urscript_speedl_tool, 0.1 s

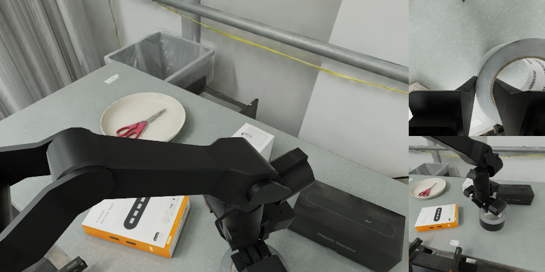R 65 498 218, 9 100 4, 38 1 -92, 18. Camera 581, 0 70 72, 100 0 0

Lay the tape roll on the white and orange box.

speedl(in_tool([-0.004, 0.001, 0.007, 0.01, -0.05, 0.00]), a=5)
rq_move(237)
